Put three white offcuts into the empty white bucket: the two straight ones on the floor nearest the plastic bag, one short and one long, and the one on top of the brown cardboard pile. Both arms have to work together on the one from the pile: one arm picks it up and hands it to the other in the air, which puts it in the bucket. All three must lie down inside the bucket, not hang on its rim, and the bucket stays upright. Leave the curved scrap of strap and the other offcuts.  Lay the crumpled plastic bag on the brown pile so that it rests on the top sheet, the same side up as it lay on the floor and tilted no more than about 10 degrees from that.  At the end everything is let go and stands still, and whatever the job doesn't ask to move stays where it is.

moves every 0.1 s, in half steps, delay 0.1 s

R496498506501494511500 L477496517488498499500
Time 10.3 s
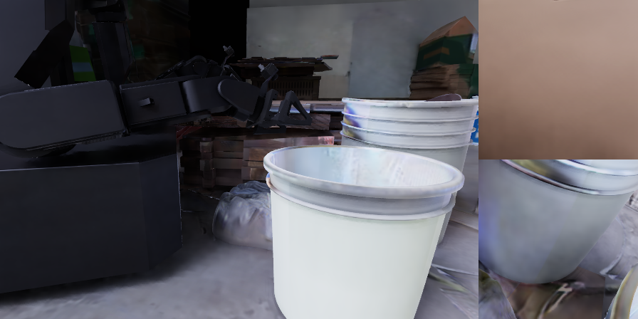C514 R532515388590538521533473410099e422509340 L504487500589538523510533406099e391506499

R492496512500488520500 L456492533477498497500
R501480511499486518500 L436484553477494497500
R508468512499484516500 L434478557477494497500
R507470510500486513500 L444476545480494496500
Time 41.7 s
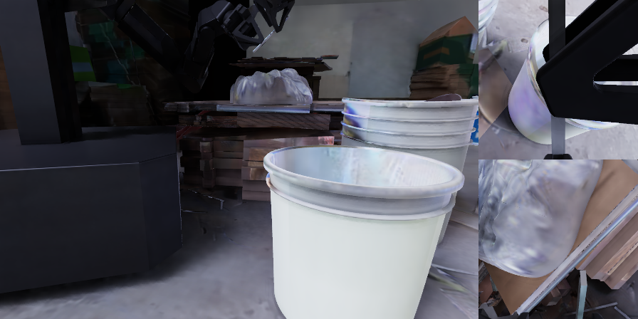C514 R522457420519565574550558436025e491442315 L514465419557552436453456423004e457470512

R508508494497504503488
R508508494497504503488
R506504495498502501491
R505502496500500500493
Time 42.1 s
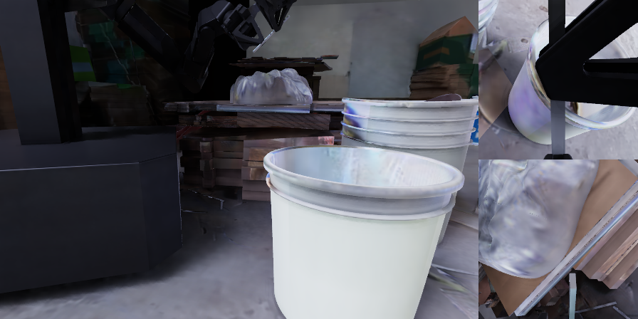C514 R523458420519566573548558435007e491442315 L514465419557552436454456423004e457470512

R501500497500500500495
hold
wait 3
L500500500500502500526
L500500500500502500526
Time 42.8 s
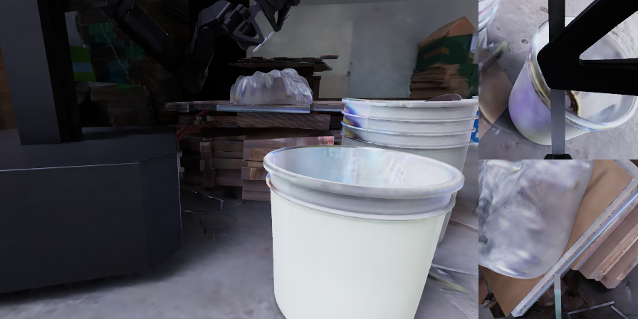C514 R523458419519566573548558434000e491442314 L514465419556551435453456424011e457470512

L503500503500498500518
L503502503
L501500502
hold
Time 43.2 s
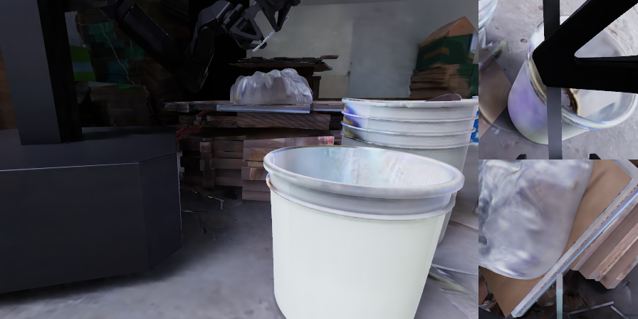C514 R523458419519566573548558434000e490441313 L514465419556551435453456424028e456470513

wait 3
R505510478492492497500 L485486520
R511522456485484496500 L468470541
R521522451485496496500 L468468536
R531516448487498495500 L467464544
R522514452486488493500 L460462547
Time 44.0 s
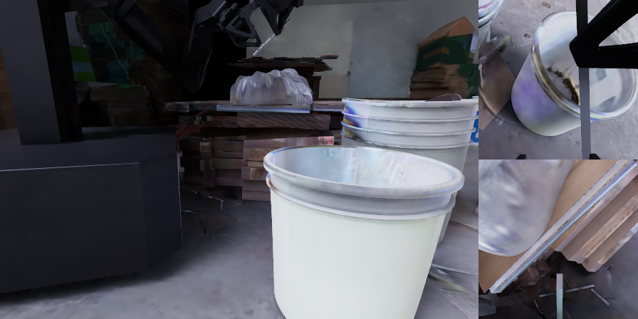C514 R522461413513571570558552437000e487439309 L509462424555553436454455424028e453468517

R527524439482490495500e479488474 L457452564
R528516450488498497500e485492481 L470464545
R522516457490496498500 L471468542499502494500
R517524450485488496500 L464470552
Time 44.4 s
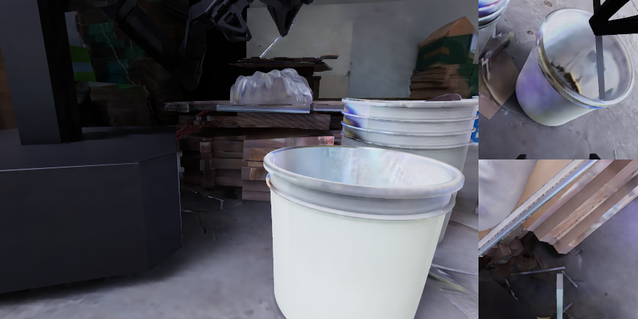C514 R525464406509576565566544439000e485437306 L503456433555552435453454424028e447466525

R527532433480490496500 L462468575
R524524452486496498500 L470480549e455502531
R524522456488496497500 L470486545e453508528
R520524451485488496500 L464484552
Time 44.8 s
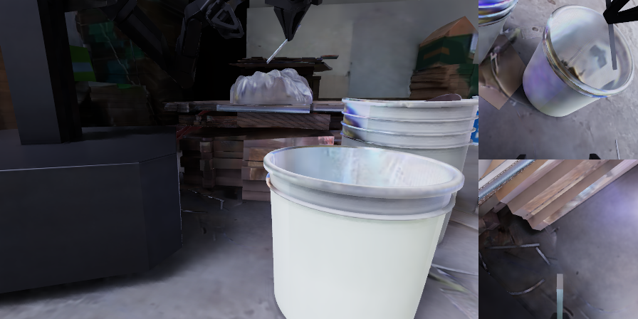C514 R527469398506581558573536442000e482435303 L499452443555552435453455424028e438464532

R526528436482490495500 L460482571
R525518449488498497500 L474486554
R522518452488496497500 L473486547
R520522451484488494500 L465484553
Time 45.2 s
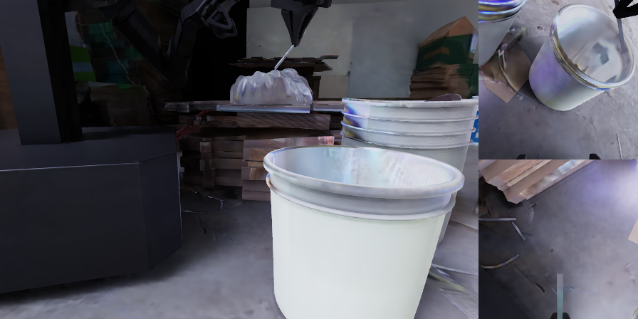C514 R528473389503586551580529447000e481434301 L494449453555551434452454425028e427464539

R525528438481490493500 L463486578
R522516452487496495500 L475490551
R522522448487494495500 L477490546
R523530439481486493500e498474495 L471486546
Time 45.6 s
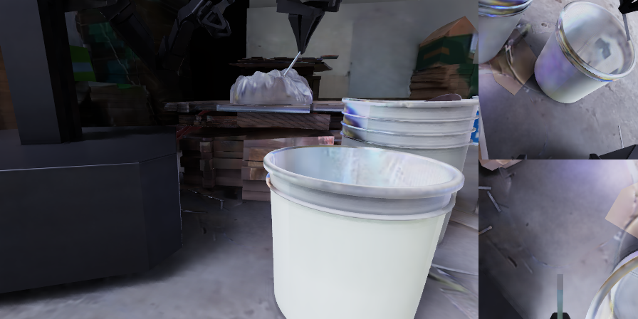C514 R530478382502590543586520453000e480432300 L489447463555551433452454425028e416461544

R525532438482492495500e498472495 L477492555e436490518
R527530433480492494500 L488496532e467496509
R523536435479484492500 L495498509
R522534442482490495500
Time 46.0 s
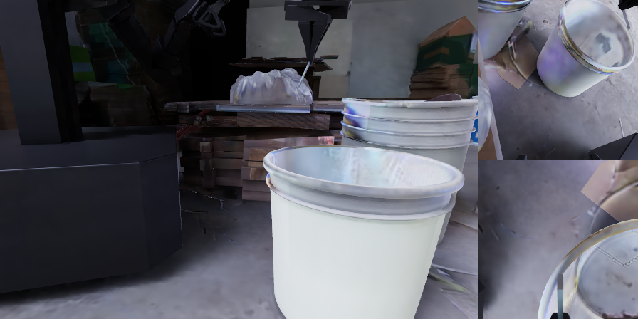C514 R533486371502595530593510463000e480430300 L486446470556551435453456424028e409460546

R522536442484492494500
R521544435479486492500
R514542439481490498500e503490501
R515544441483490497500e503490503
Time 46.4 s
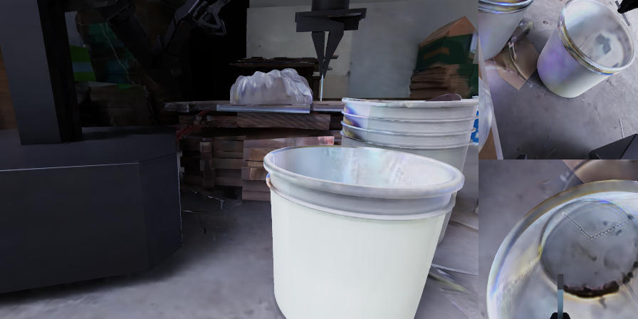C514 R535494362503598520596503473000e480430300 L486446470556551435453455424028e409461546

R518546434479484492500
R520534443482490495500
R517536446485492496500
R514540450484488494500
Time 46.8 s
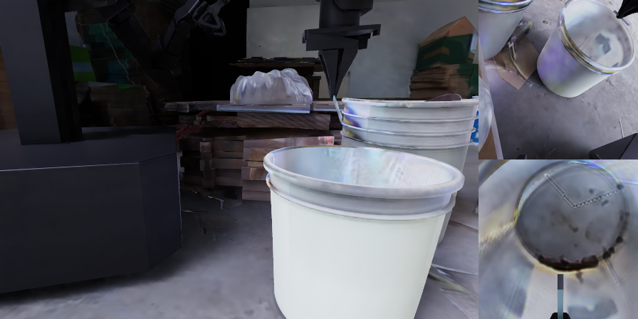C514 R538501351507599508599494485000e481430300 L486446470556551435453455424028e409461546

R509538456486490498500
R502538466487492501500
R499536474489494501500
R500532480491496500500
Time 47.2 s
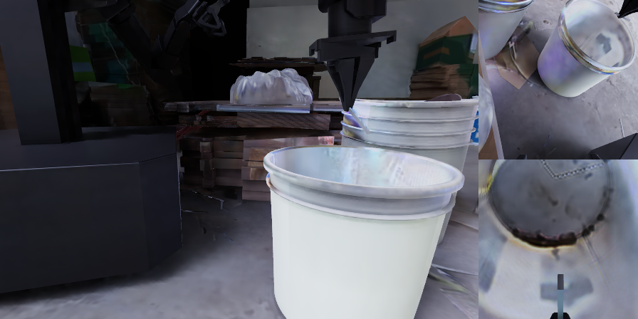C514 R541506344510599500599490493000e481430301 L486446470556551435453456424028e409460546

R496528482492496501500
R499526483495496502500
R498526486495496502500
R498524486494498501500
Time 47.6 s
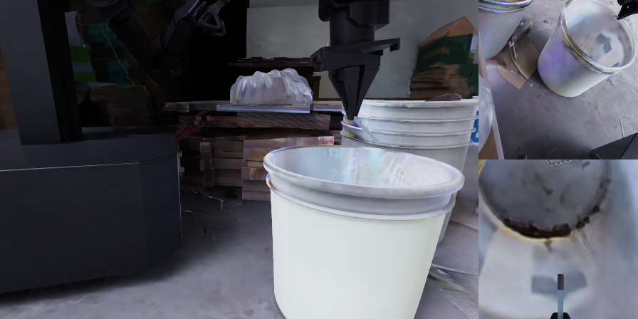C514 R541508341511599497599489497000e481431301 L486446470556551435453456424028e409460546

R496524486495496502500
R496522486495496502500
R498518490
R496516495
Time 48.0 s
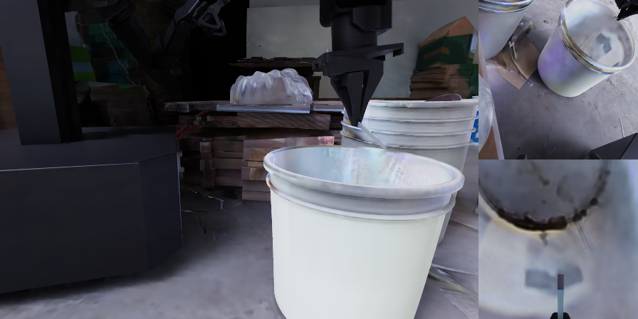C514 R541510340512599495599488499000e481431301 L486446470556551435453456424028e409460546

R495514498
R495514498
R494514496
R494514496
R497512497
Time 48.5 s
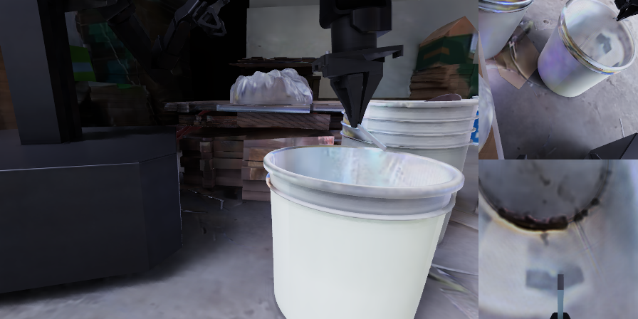C514 R541511339511599495599489499000e481432301 L486446470556551435453456424028e409460546

R499506498
hold
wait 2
R500530500
R500558500
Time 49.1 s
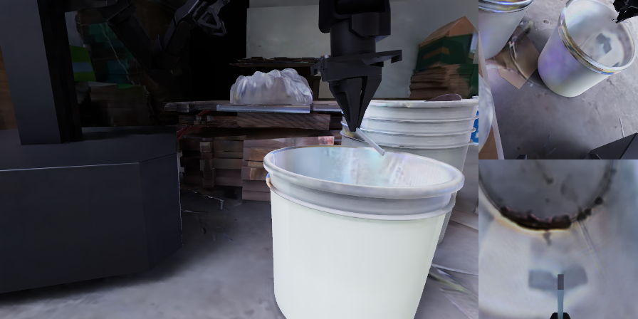C514 R541513339512599494599488500000e482433302 L486446470556551435453456424028e409460546

R495578502
R495578504
R498572501
R497572499
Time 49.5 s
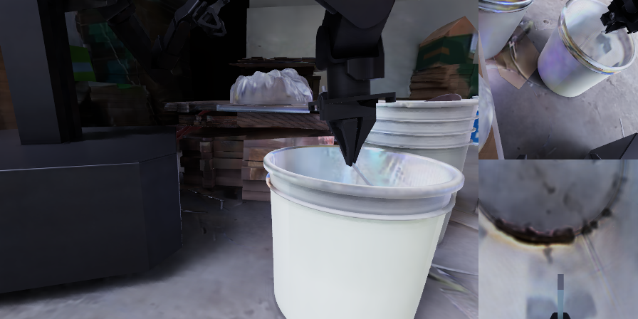C514 R541528340511599495599489500000e484440306 L486446470556551435453456424028e409460546

R497574499
R498574501
R498574501501502502500
R499574498
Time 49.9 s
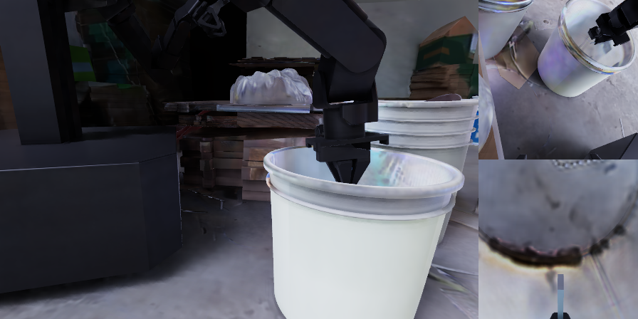C514 R541543340511599496599489500000e487447311 L486446470556551435453456424028e409460546

R499572494
R499574494e506548537
R499574494e506550541
R497574499503506503500
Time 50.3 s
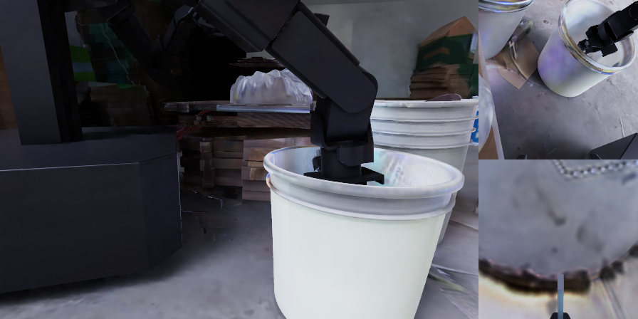C514 R540558340510599495599490501000e489455319 L486446470556551435453456424028e409460546

R502566495
R504556489
R499550487
R499540487
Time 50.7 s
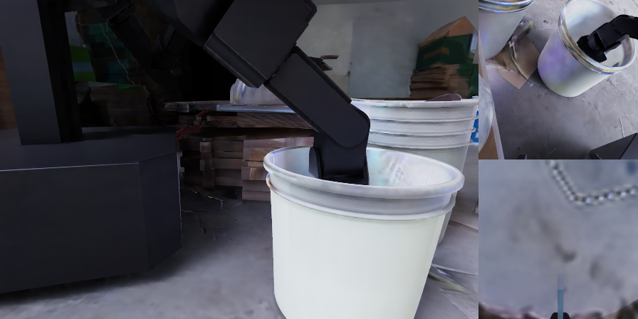C514 R540569340510599497600490500000e491462327 L486446470556551435453456424028e409460546

R500522491
R501518493
R502518495
R499520498
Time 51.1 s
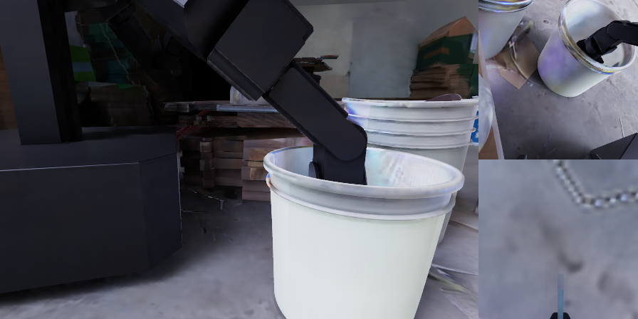C514 R541574339510599496600490499000e492465333 L486446470556551435453456424028e409460546

R498518501
R501516497
R503516497
R500516496
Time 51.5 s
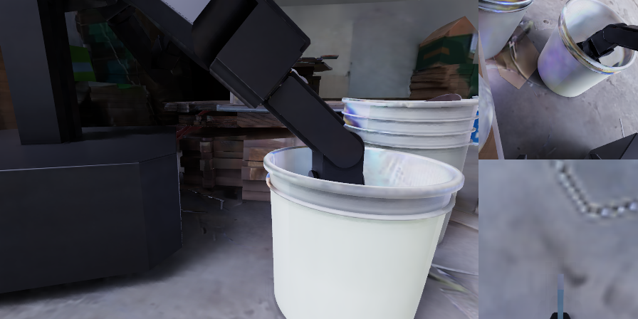C514 R541577339510599496600490499000e492467338 L486446470556551435453456424028e409460546

R499512498
R500506496497502499535
R500500496499502498535
R502498499500500500524
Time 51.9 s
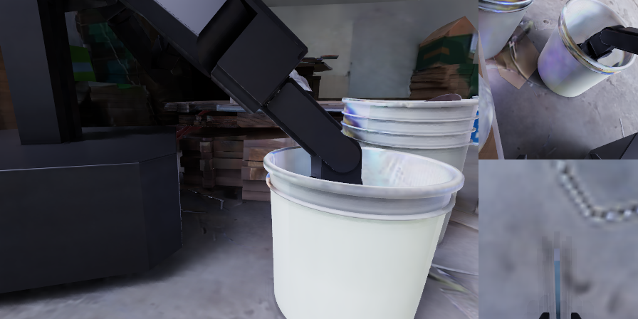C514 R541579338510599494599490499029e493468341 L486446470556551435453456424028e409460546

R501498502502500499506
R503498501
hold
hold
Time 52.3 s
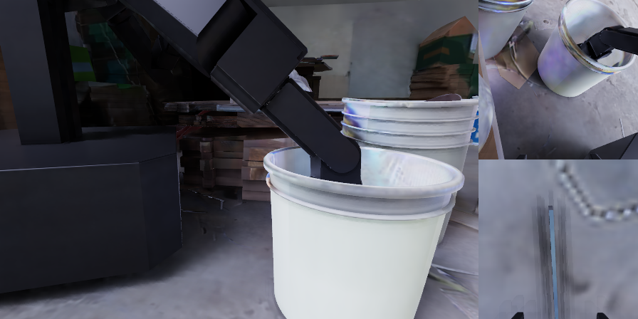C514 R540579339510599495599490500034e493468340 L486446470556551435453456424028e409460546

R500498496
R500498496
hold
hold
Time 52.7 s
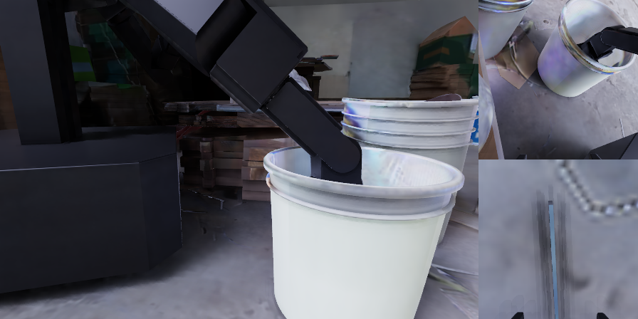C514 R540579338510599495599489499034e492468338 L486446470556551435453456424028e409460546

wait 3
R502468504
R502436505
R508398507
R514378516
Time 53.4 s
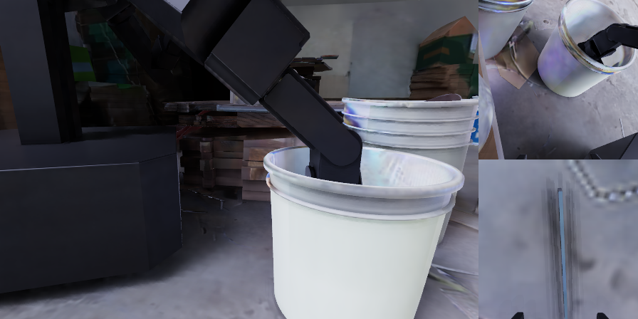C514 R537571335508599491600492496034e490462328 L486446470556551435453456424028e409460546

R524364538506494495500
R530358546508494494500
R521362541507494492500
R515364528503494492500e475450445
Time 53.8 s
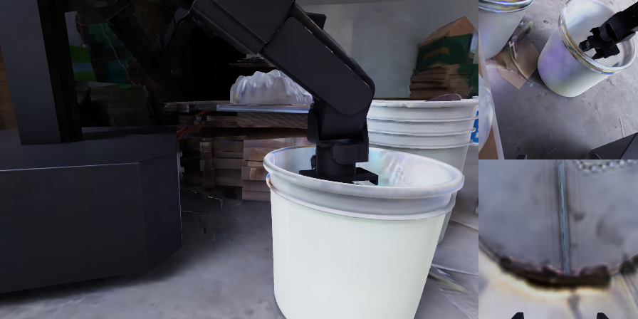C514 R538547340507600493600492496034e485451312 L486446470556551435453456424028e409460546

R509366524504494494500
R510366533506496493500
R496376544504496494500
R484382556504496494500
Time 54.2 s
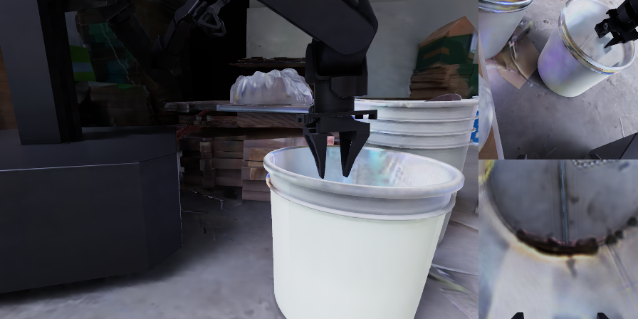C514 R535524344506600494600493496034e481444304 L486446470556551435453456424028e409460546

R471426566502492495500
R466458570504492494500
R457478570504494498500
R470488545502492499500
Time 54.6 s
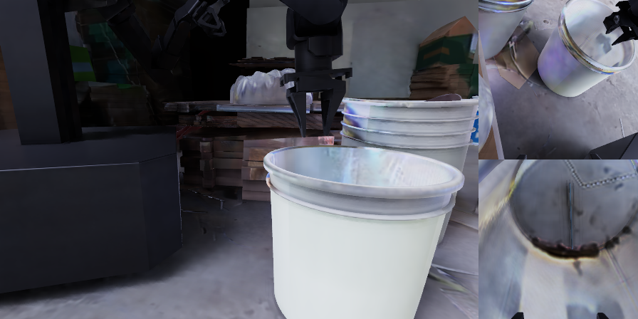C514 R529514356509599495600491497034e480441302 L486446470556551435453456424028e409460546

R465506544501494502500
R459518550500498504500
R443522568502492505500
R458518557502492504500
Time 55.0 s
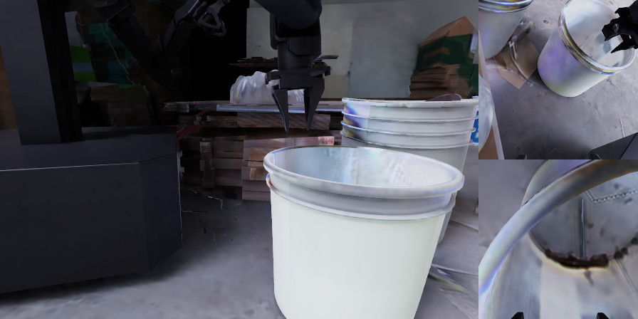C514 R522515363508600495600492497034e480442303 L486446470556551435453456424028e409460546

R458516552502492504500
R458518552e518508520
R445524567502494504500e521512528
R458514552502490504500
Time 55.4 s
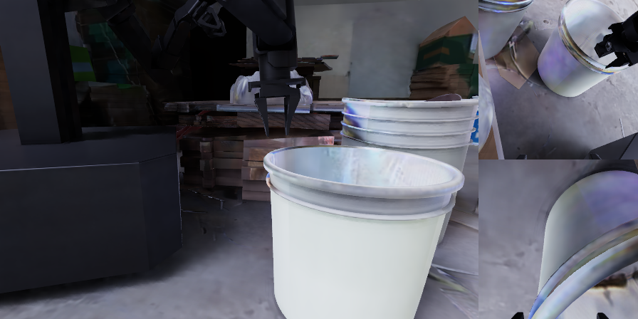C514 R513520371505600495600495498034e482446305 L486446470556551435453456424028e409460546

R472504554504492500500
R468512554
R452522568501494502500
R457522555502490504500e525510535
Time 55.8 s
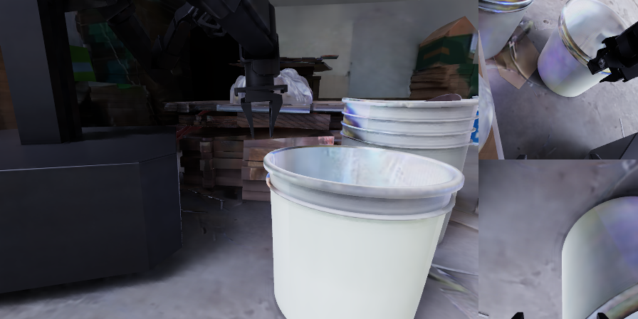C514 R508521381505600497600494498034e484449310 L486446470556551435453456424028e409460546

R462524548501494502500e527506536
R474520545497496499500
R472518570504494498500
R477514556504492498500
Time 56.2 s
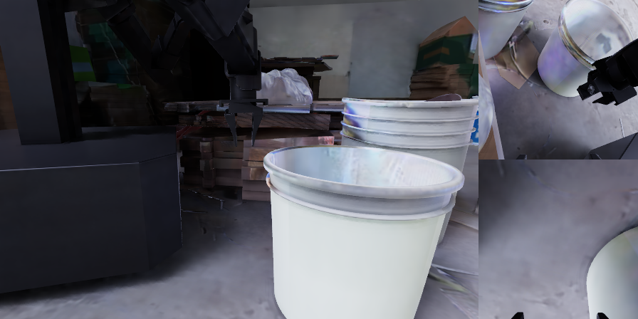C514 R501526390504600498600496499034e488453316 L486446470556551435453456424028e409460546

R471524546501494502500e522514543
R470536545e523516551
R467540563498494501500
R487520554501494497500
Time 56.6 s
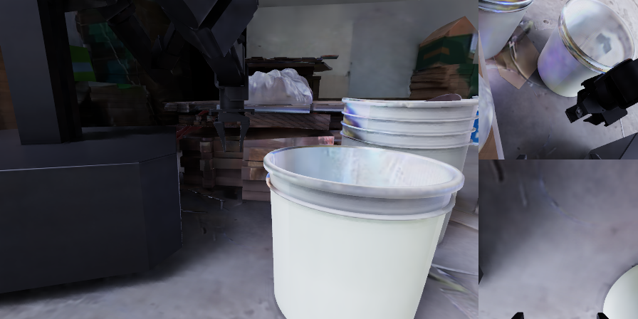C514 R494532400502600498600498501034e491458324 L486446470556551435453456424028e409460546

R490528542
R486546537497500499500e515518552
R473556556e516526570
R481534546498494501500
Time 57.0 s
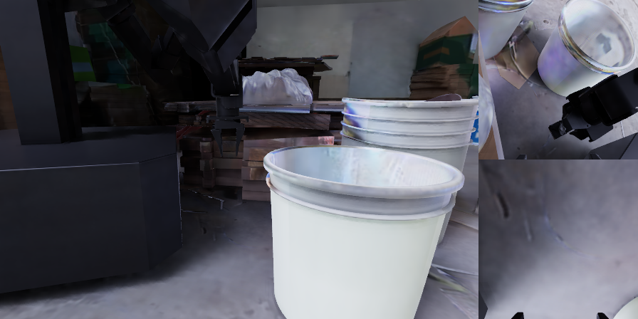C514 R490539408501600498600499502034e493463334 L486446470556551435453456424028e409460546

R497532541
R498548538
R487562550498498501500
R482544543e506518557
